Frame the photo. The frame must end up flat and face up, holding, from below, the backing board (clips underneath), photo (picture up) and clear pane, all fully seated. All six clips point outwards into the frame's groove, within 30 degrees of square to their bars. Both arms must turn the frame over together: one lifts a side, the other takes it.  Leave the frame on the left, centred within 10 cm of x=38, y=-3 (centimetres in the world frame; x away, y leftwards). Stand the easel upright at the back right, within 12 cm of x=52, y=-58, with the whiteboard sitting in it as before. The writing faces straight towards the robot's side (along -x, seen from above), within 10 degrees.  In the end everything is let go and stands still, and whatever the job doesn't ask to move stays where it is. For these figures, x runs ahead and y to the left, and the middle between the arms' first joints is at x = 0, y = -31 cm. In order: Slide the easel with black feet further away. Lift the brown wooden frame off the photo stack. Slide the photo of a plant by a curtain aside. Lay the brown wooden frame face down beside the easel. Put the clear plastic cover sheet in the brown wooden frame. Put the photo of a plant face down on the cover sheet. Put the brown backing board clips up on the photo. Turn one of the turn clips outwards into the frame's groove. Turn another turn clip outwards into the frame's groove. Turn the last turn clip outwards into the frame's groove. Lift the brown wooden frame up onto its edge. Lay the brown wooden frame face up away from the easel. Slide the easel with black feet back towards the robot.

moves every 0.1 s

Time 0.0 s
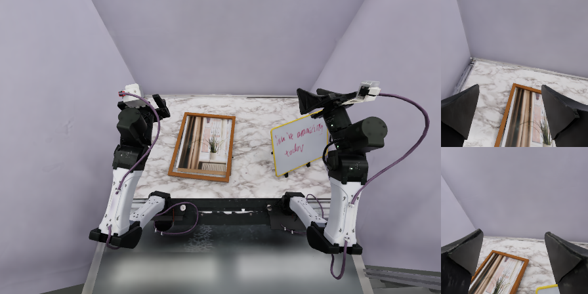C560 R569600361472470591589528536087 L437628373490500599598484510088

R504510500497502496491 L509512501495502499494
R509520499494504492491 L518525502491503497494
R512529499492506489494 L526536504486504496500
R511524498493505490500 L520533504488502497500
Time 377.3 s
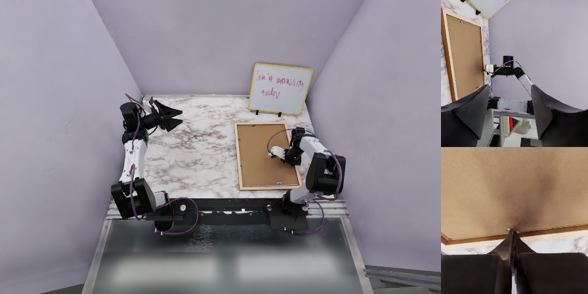C560 R600735354495600499518502598000 L457657380579511561513401501060

R504494501502493500500
R502494500501496500500
R501494500
R500493500
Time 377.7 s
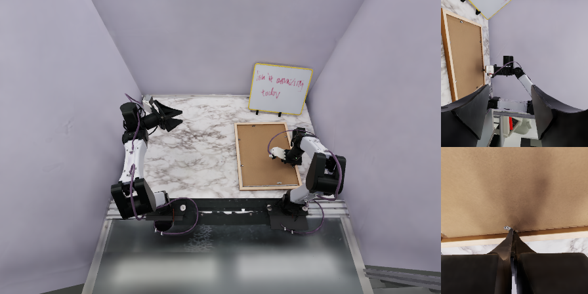C560 R601735354495600499513502599000 L457657380579511561513401501060

R500493500
R500493500
R500494500
R501496501
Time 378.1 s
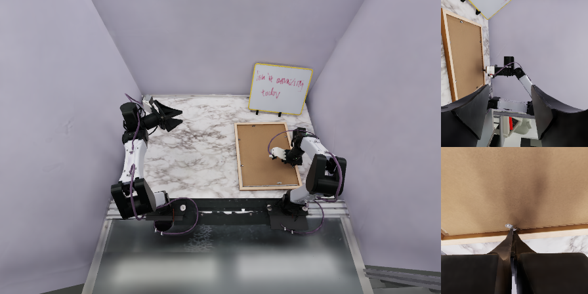C560 R601734353495600499513501599000 L457657380579511561513401501060

R501498502
R501498502
R500498503
R500498504
R500498504
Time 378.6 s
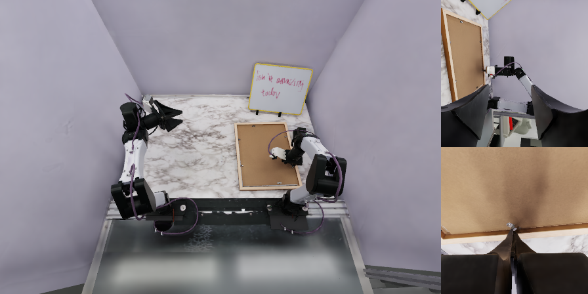C560 R601734353495600499513502599000 L457657380579511561513401501060

R500499503
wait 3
R501503502
R502506504501500500500
R502506504
R502509504
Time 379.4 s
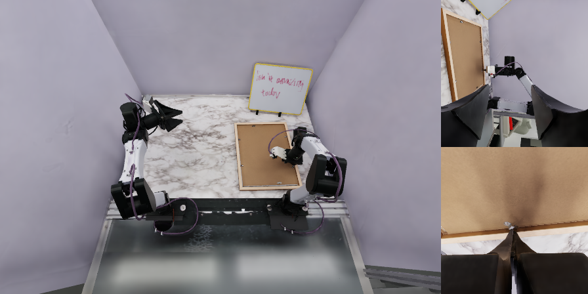C560 R601733354495600500513500599000 L457657380579511561513401501060

R501511503
R501514501
R500517498
R500516496
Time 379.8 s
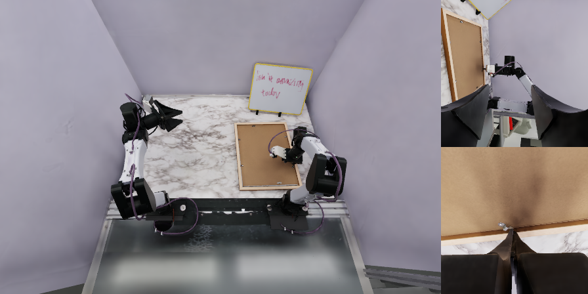C560 R601734356495600503513498599000 L457657380579511561513401501060

R499515494
R499513494497500500500
R499512494497500500500
R499512493497500500500
R499512493497500500500
